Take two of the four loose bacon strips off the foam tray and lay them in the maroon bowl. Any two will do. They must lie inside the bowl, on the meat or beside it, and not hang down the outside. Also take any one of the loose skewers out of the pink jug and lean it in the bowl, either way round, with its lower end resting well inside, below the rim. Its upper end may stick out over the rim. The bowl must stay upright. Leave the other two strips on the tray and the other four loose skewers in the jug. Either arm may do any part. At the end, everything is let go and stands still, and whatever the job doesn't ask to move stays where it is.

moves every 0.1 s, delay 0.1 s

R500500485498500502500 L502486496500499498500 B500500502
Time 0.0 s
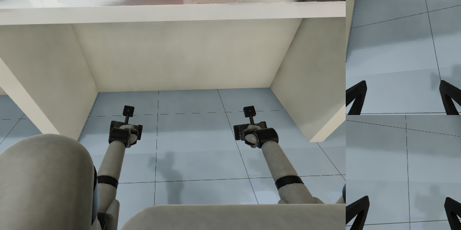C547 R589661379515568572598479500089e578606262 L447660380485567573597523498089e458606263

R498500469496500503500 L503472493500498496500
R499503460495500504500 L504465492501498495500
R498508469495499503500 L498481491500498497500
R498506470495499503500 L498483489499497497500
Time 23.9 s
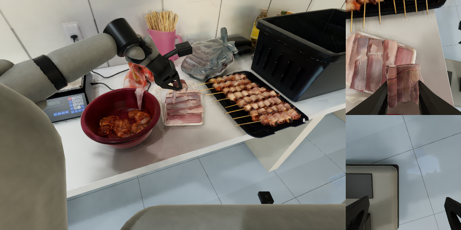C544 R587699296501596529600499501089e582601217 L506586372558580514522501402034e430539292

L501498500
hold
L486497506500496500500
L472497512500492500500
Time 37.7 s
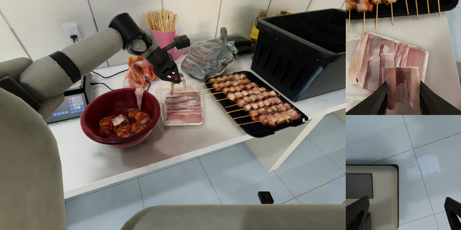C544 R587699296501596529600499501089e582601217 L505585382558580514524499403035e435541297

L458498499501487500500
L455501500501486501500
L458503497500487501500
L460501497500488500500
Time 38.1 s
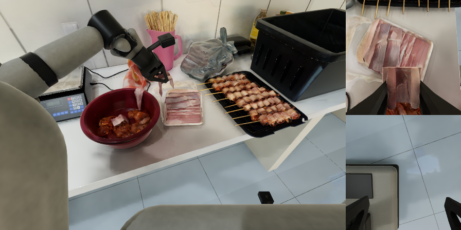C544 R587699296501596529600499501089e582601217 L492583380555580523539500408035e428539291

L461508496500490501500
L462518493499491502500
L467522491499493502500
L471525491499496503500
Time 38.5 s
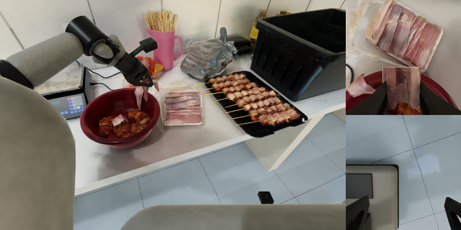C544 R587699296501596529600499501089e582601217 L478587377551581529550500413035e422539284

L476527492499498503500
L479530491499499503500
L479532490499499503500
L479534488499499504500
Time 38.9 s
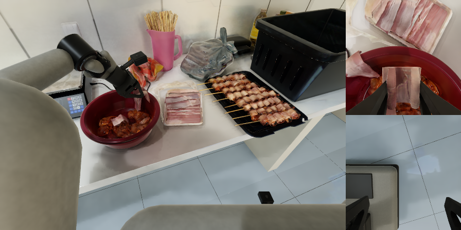C544 R587699296501596529600499501089e582601217 L470596374548583529552499415035e419540279

L479533488499500504500
L477530488498500503500
L475529487498500503500
L475527487498500504500
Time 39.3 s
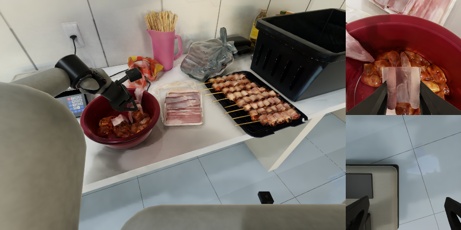C544 R587699296501596529600499501089e582601217 L462609369544586527552500415035e417542275

L483520490498500503500
L486514492
L486512493500500502500
L484514491
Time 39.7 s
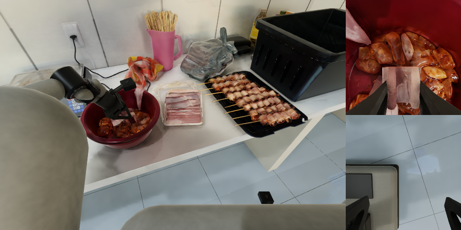C544 R587699296501596529600499501089e582601217 L457614366542587526552500415035e416542273

L488512492
L489510494499500502500
L490508496
L491508496
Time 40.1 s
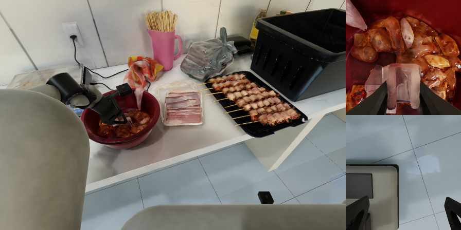C544 R587699296501596529600499501089e582601217 L453618363540588525553500415035e415542271

L492508496
L491509495
L492508495499500502500
L493506496
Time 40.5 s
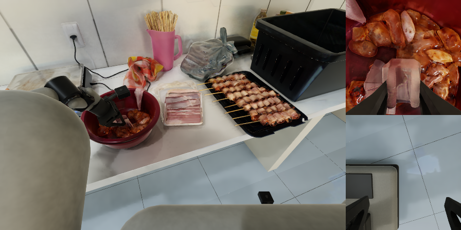C544 R587699296501596529600499501089e582601217 L451620362540588524552500415035e414542270

L496504498
L497503499
L497502499
L497502499
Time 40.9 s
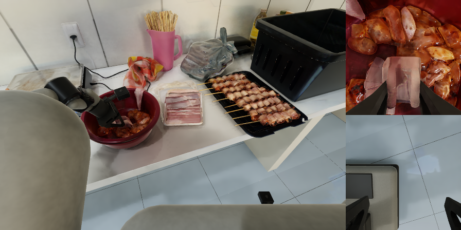C544 R587699296501596529600499501089e582601217 L451620362539589524552500415035e414542270

L497502499
L498502499
L498502499
hold
hold
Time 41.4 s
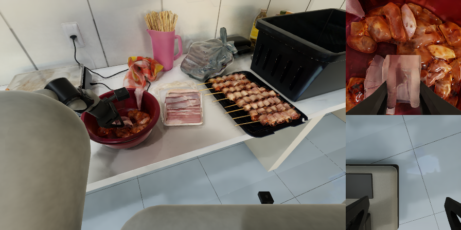C544 R587699296501596529600499501089e582601217 L450621362539589524552500415035e414542270

hold
L499498500500500500514
L500497500500500500511
L505479508504494495506
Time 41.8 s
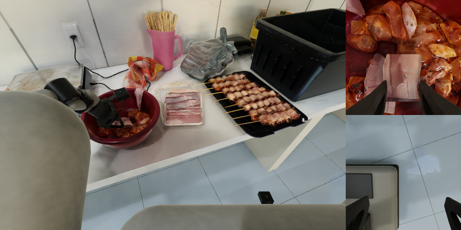C544 R587699296501596529600499501089e582601217 L450621362539589524553500415043e414542270

L509461516507489490500
L510456522510487489495
L509462523510487489495
L512467523510487489492
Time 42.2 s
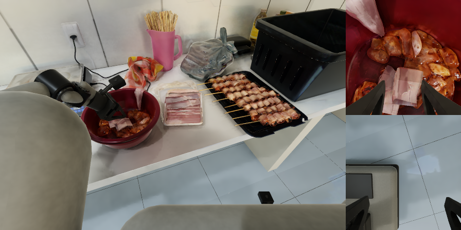C544 R587699296501596529600499501089e582601217 L453609367545581538565500424043e413539269

L514469524511487490494
L515473523511487490492
L515474524512487490493
L516472525512488490492
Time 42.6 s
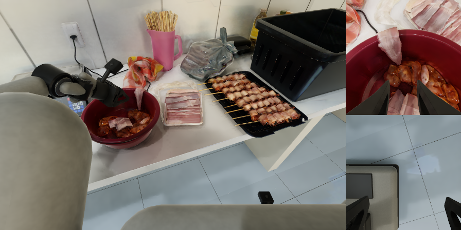C544 R587699296501596529600499501089e582601217 L456598376545568558578501438031e413540269

L518472525512488490493
L518470527513487491492
L520470528514487492494
L521468529514488492494
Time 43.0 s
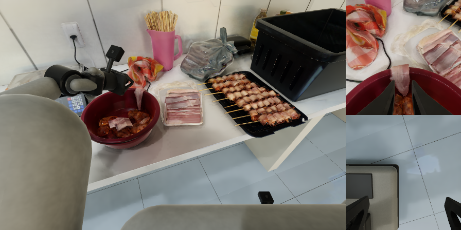C544 R587699296501596529600499501089e582601217 L461588387539551577589502454019e415546272

L521467530514488492500
L520464533515487493500
L520462535515487494500
L523458537516488495500e538542529
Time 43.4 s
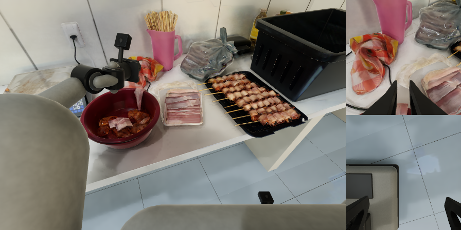C544 R587699296501596529600499501089e582601217 L468578399527533590596500471015e422557279

L524454538517488496500e562565530
L525459536515487495500
L530475532512489493500
L520485518506494496500
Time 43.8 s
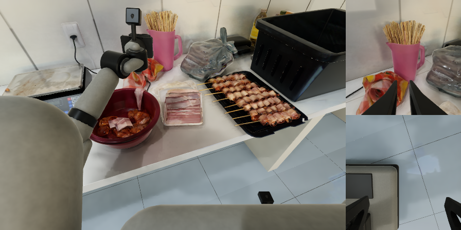C544 R587699296501596529600499501089e582601217 L476560415510509599599502490015e442575290

L509488505503498497500e519506506
L497491500e506503501
L497495501
hold
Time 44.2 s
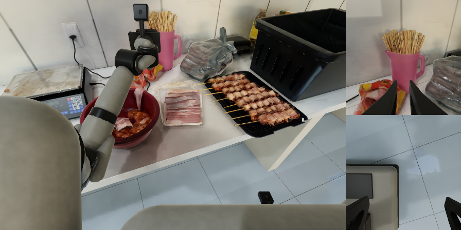C544 R587699296501596529600499501089e582601217 L479557418506505600600500494015e451578294

L501498500
L501498500
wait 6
B505500501
B510500501
B515499500
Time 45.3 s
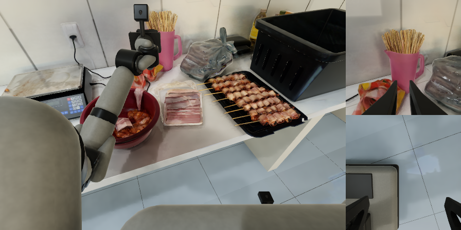C544 R587699296501596529600499501089e582601217 L479557418506505600600500494015e451579294

B518499500
B519498500
B519498500
B519498500
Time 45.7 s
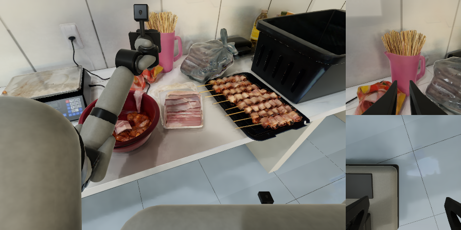C545 R585701294501596529600499500089e578603215 L477559417507505600600500493015e449581293

B519498500
B519498500
B519498500
B519498500
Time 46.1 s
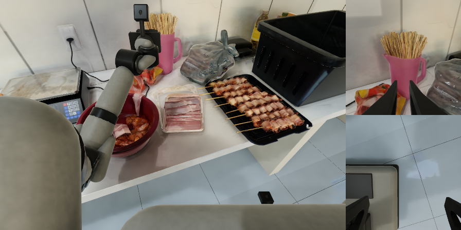C545 R585702299501596529600499500089e579605220 L478560422507505600600500493015e449582298

B519499500
B519499500
B519499500
B519498500
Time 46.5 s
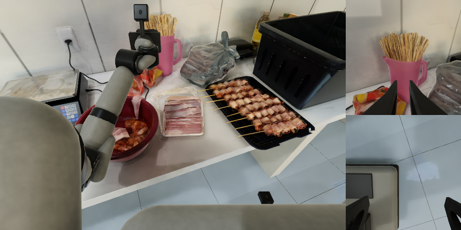C545 R584697295501596529600499500089e578600216 L476556418507505600600500493015e448577294

B519498500
B519498500
B519498500
B519498500
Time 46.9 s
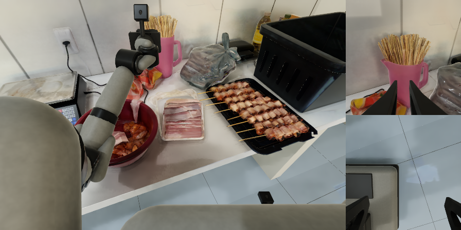C546 R585702292501596529600499499089e578605213 L478560415508505600600500492015e449582292

B519498500
B519498500
B519498500
B519498500
